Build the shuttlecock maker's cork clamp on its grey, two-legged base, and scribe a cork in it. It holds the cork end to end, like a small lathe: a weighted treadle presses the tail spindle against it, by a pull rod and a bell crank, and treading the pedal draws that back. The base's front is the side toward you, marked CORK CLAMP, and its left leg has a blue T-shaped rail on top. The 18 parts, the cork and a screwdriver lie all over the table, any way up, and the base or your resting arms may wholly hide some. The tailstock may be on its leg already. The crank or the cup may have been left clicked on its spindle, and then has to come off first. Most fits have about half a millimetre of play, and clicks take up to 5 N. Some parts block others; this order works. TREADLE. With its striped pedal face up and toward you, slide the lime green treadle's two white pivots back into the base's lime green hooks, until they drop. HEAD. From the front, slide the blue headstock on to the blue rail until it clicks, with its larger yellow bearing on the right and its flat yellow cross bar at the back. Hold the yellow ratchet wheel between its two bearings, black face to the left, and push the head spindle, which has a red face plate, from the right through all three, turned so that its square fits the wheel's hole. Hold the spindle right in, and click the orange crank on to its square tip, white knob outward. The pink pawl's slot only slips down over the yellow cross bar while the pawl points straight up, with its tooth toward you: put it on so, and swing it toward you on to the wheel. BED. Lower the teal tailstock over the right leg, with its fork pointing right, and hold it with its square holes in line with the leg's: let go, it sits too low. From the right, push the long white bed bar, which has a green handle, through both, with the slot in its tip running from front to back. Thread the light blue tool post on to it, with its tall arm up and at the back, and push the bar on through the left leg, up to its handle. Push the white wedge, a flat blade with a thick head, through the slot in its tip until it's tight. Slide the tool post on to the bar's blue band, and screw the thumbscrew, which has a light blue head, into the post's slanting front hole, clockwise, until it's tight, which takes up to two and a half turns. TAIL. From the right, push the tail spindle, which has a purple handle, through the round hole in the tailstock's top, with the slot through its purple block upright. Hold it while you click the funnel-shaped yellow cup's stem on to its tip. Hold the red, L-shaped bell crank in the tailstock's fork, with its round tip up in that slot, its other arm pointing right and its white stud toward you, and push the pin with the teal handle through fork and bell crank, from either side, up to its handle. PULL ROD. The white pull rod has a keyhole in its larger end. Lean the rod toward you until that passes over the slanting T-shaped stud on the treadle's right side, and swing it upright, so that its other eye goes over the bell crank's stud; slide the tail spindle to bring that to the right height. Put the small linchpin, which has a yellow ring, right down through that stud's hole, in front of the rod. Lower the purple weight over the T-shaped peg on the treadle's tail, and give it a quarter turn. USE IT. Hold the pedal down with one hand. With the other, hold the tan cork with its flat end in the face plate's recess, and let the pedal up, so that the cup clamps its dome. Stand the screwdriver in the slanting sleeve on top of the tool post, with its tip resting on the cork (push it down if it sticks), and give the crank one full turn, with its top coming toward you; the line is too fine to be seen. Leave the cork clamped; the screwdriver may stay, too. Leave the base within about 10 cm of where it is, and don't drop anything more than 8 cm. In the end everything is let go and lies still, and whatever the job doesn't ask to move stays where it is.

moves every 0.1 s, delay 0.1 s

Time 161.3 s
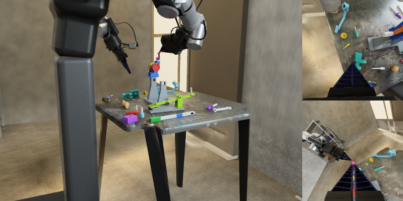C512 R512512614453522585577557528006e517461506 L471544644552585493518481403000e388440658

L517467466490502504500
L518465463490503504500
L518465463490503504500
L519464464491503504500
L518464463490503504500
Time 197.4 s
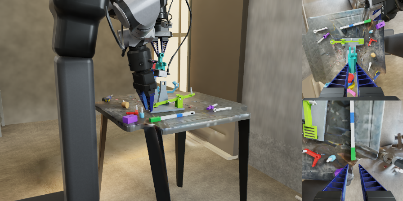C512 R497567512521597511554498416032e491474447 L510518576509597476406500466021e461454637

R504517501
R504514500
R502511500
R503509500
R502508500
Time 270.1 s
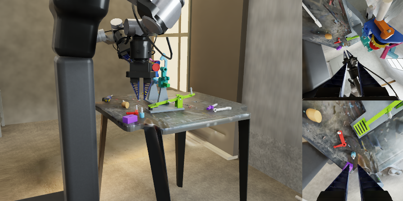C512 R489559530501600500598499479024e508475475 L481526596540558429590460518033e393496627

L493501501482495506500
L493501501481496507500
L493501502480497506500
L494502502481499505500
L495503501483500506500e509497509
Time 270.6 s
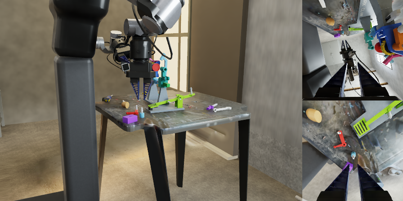C512 R489559530501600500598499479024e508475475 L476526597540537416591480535033e392496627

L498502500489501504500e506495512
L499504500493502503500
L499503498492502502500
L499504498491502503500
L499505498492503503500e515496511
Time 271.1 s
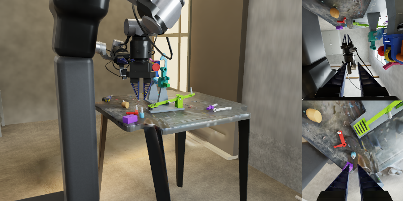C512 R489559530501600500598499479024e508475475 L474527598537522410593494536033e397495630

L501503499493503502500e513494513
L500504500497501502500
L501501498
hold
L501500498
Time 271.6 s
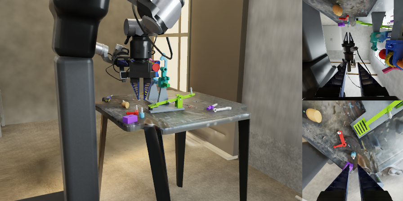C512 R489559530501600500598499479024e508475475 L474529598533515407594501534033e401494633

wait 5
R501507500
R501514500
R500517499
R499515499
R500512500
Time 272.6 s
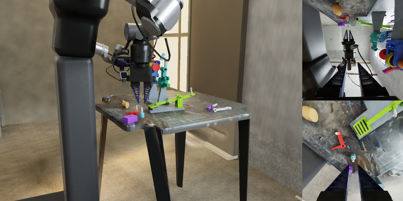C512 R489564530501600500598499479024e507477475 L474529598533515407594501534033e401494633

R500510500
R500508500
R499507499
R499507499
R499507499
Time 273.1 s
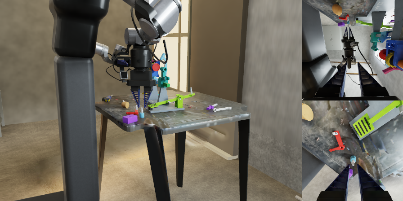C512 R489568530501600500598499479024e506479475 L474529598533515407594501534033e401494633

R500507500
R500505500
R500502500
hold
R500501500500499500476
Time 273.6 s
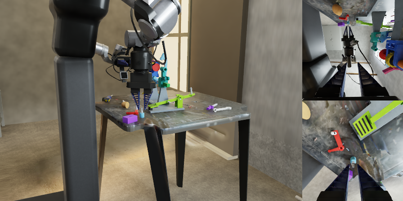C512 R489570530501600500598499479024e506479476 L474529598533515407594501534033e401494633

R500501500500499500476
R500501500500500500489
R500501500500500500493
R500501500500500500493
R500500500500500500493
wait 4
R501489500 L504499491
R501478500 L509498481
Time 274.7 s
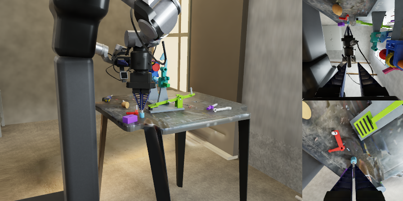C512 R489570530500600500598500479008e506479476 L474529598533515407594501534033e401494633

R501474503504497499493 L511499471
R500476503507495498493 L512499468
R499483502505496498493 L508499476e501502497
R498488505508495497493 L508500477e502502497
R500488506512493496493 L510502471
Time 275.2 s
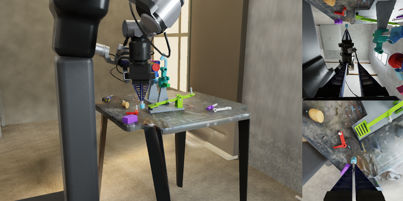C512 R489560531504600507599498484008e508474470 L480528585534515407594501534033e401497629

R496491502509493498493 L508501474
R496491504509492497493 L503500489
R497489507513490495493
R496489506514489494493
R495490506513489494493
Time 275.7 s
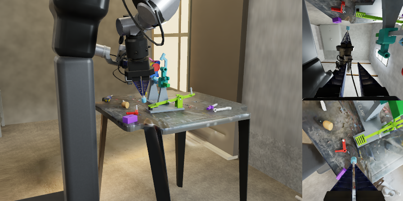C512 R490555534510595529599490498008e505469459 L483528577534515407594501534033e401498626

R495490507513488494493
R495490507513488494493
R496491507512488494493
R496492508512488494493
R497492508512488494493e486492481
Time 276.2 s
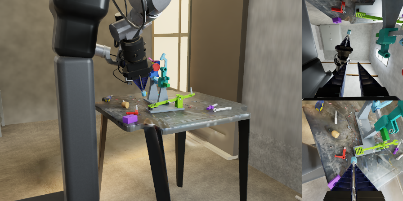C512 R490549539513583554596475516008e499463447 L483528577533515407594500534033e401498626

R497493507511488494493
R499492508512489494493
R499492509512488494493
R500493508511488494493
R501492509512488494493
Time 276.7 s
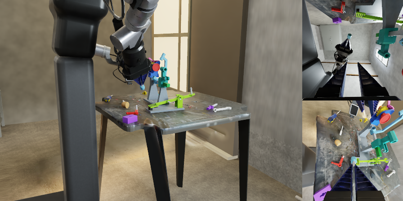C512 R488545545507567573586459530008e493460440 L483529577533515407594500534033e401498626

R501493510512488495493
R501493510512488495493
R501492511513488496493
R501493511513489497493
R502493511513489497493
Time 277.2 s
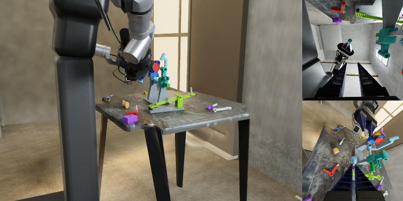C512 R488540550494550586574445537008e487462437 L483529577533515407594500534033e401498626

R502492512514489498493
R503492512515490500493
R503492512515491501493
R503492512515492502493
R503492512514494503493
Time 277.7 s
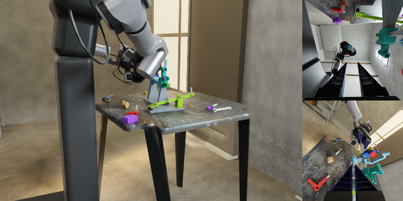C512 R487536556476526594566433535008e481475441 L483529577533515407594501534033e401498626

R504495508510496502493
R503496507509497502493
R502495507509498503493
R502496507508499503493
R502497505508499502493
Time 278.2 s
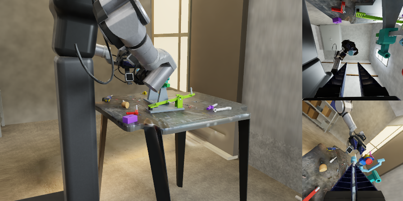C512 R487533561467504594567430526008e480486450 L483529577533515407594501534033e401498626

R502497504505499501493
R503497504506500503493
R502495505511500505493
R501497505512501505493
R503499503506501502493
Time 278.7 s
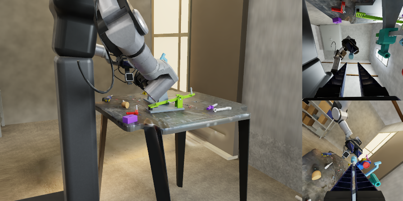C512 R487531563467488593570431516008e479492457 L483529577533515407594501534033e401498626

R503500501
R502498500
R501498500
R501498501
R501498501
R501498501
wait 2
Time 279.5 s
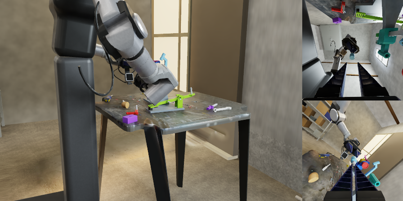C512 R487531563467484593571431513008e478494460 L483529577533515407594501534033e401498626

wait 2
L502500493502500501500
L504500487505499501500
L504500484505499500500
L503500486
L503500489
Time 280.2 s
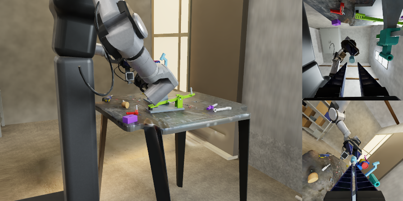C512 R487531564467484593571431513008e478494460 L485529573535521409594500535033e400499626

L503501491
L502501492
L502500493
L503500494
L502500496
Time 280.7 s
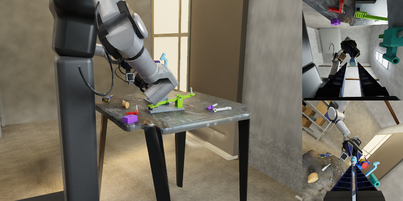C512 R487531564467484593571431513008e478494460 L486530569535521409594500535033e400499624

L502500496
L502501495
L502500495
L501499497
L501499499
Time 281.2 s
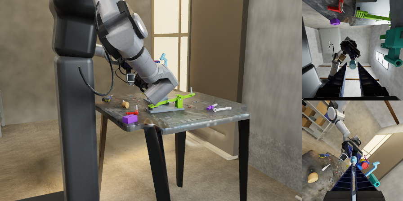C512 R487531564467484593571431513008e478494460 L486530567535521409594500535033e400500623

L501500499501500500467
L501500499501500500467
L500499499500500500481
L500499499500500500483
L500499499500500500483
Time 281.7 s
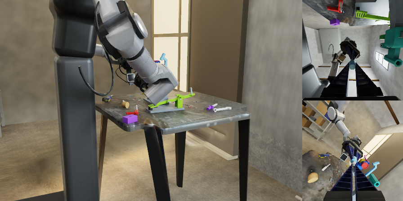C512 R487531564467484593571431513008e478494460 L487530567535521409593499536019e400500623

L500500499500500500483
L500500500
hold
hold
hold
R500501500500500500514
R500501500500500500510
R500500500500500500507
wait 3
R503502490
R506503482
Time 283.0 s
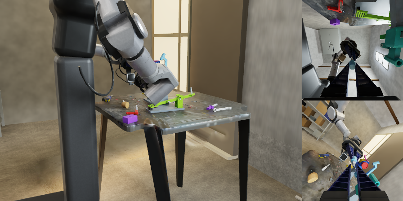C512 R487531563467484593571431513017e478493460 L486530567535521409593500535018e400500623

R510505477
R510505476
R516509487494505503500
R521512500489509505500
R519509510489509506500 L496499485503505501490
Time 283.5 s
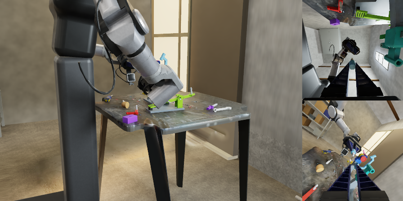C512 R494535555472489595573433514017e479491457 L487530567535521409593500536018e401500623

R518508516490508506500 L493498470506509501490
R511504512494505503500 L495496475504507500490
R508504511495505503500 L493497476506507500490
R511506512493507504500 L490499470509509501490
R508504511494506504500 L491496470508509500490
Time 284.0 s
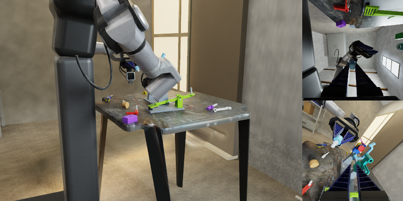C512 R502539561485502599580442513017e479489454 L483530555523531408597499524018e403500624

R503501505498503502500 L490499474511507500490
L488501474516506500490
L488500480517504499490
L490501487518502498490
L494502497517498499490
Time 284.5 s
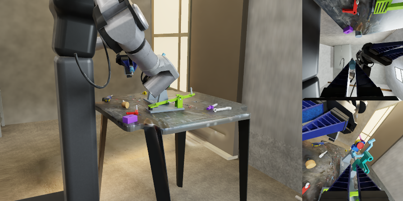C512 R503540563489506599582444512017e479488453 L478531544515555418599496515018e407499626

L497501502516495498490
L501504509516492498490
L503502511514490499490
L506502516512488499490
L508502518510487499490
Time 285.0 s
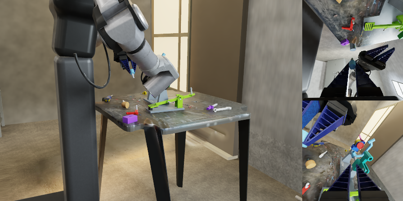C512 R503540563489505599582444512017e479489453 L479534548524575438596490526018e408499626

L510502521509486499490
L512501522509485499490
L513501523508484499490
L513501523507484498490
L513501524507484498490
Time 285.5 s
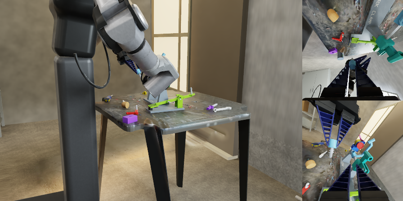C512 R503540563489505599582444512017e479489453 L486535562542584465583480552018e405501622

L513501524506484499490e497507484
L513500526505483498490e496506484
L512501528505483497490
L510501528505483497490
L509500527505483498490
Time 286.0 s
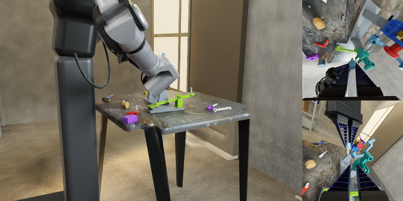C512 R503540563489505599582444512017e479489453 L494536577553584489562470572018e403503616

L507501528505483497490
L506501526504485497490
L502502516503491499490
L501501513503492498490
L500501514502492498490
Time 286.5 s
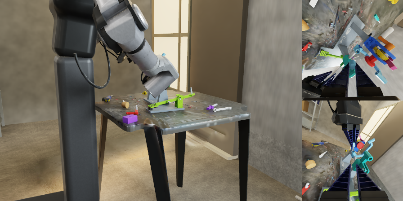C512 R503540563489505599582444512017e479489453 L497536589557582509542462582018e402505611

L500501512501493499490
L501500511502494499490
L500501509502495499490
L499501505501497499490
L500503500
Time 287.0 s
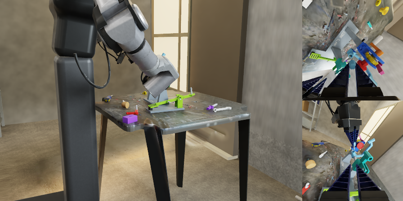C512 R503540563489505599582444512017e479489453 L497536595557580519530458585018e401505609

L500504498
L500505497
L500505497500499500490
L500505497
L500504497e502499505
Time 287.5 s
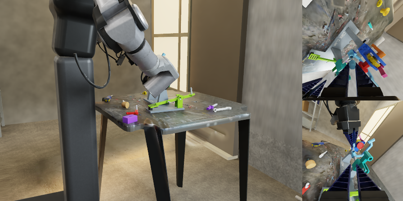C512 R503540563489505599582444512017e479489453 L498538595557579520529457586018e400505609

L500502498e502499506
hold
hold
hold
L502502500501499499490
L503504501
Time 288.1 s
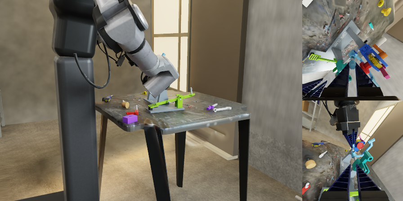C512 R503540563489505599582444512017e479489453 L498539594557579521528457586018e401505610

L503505501501499498490
L503505501502499498490
L502506500503499498490
L503505500503499498490
L501505500502499499490e502499504
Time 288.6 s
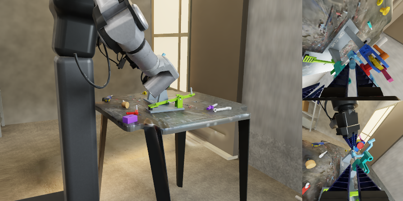C512 R503540563489505599582444512017e479489453 L500541595560576525525453585018e400505609

L500502500e502499506
hold
hold
hold
L502501501
L503502501
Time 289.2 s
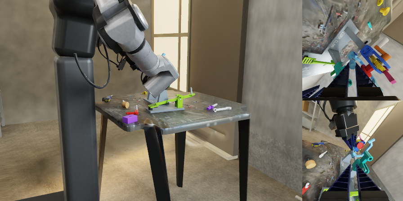C512 R503540563489505599582444512017e479489453 L500542595560576526524452584018e401505610

L502502501
hold
hold
hold
L501500500500501496490
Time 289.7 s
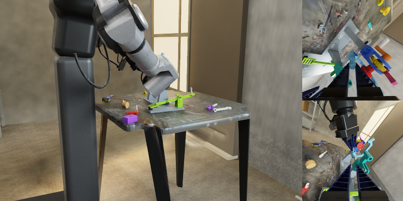C512 R503540563489505599582444512017e479489453 L500542595560576526524452584018e401505611

L500500500500503492490
L499500500514519500490
L500500500529533510490
L502499500534537512490
L501499499534537512490e523490526
